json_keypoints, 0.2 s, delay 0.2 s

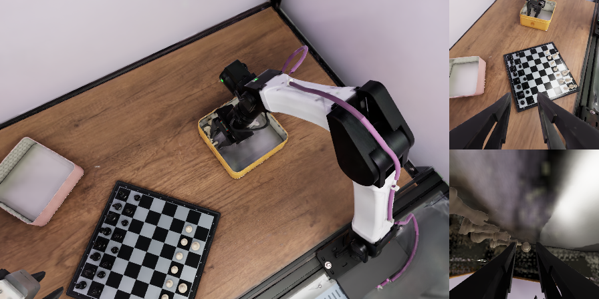R 405 -154 25, 7 55 -83, -99 -8 -14, 30. L 260 269 206, 28 -61 -74, -91 -41 0, 38. Camera 152 -9 750, 29 -19 -94, -52 -86 2
{"right": {"points": [397.1, -219.7, 124.6, 430.0, -151.6, 28.2, 380.9, -155.5, 21.5]}, "left": {"points": [227.3, 342.4, 295.3, 234.0, 257.1, 206.3, 287.0, 280.9, 206.4]}}

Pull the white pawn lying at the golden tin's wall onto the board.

{"right": {"points": [396.4, -220.5, 124.4, 415.7, -153.7, 26.1, 395.5, -155.1, 23.3]}, "left": {"points": [227.3, 342.4, 295.3, 233.4, 256.8, 206.4, 287.4, 281.0, 206.4]}}
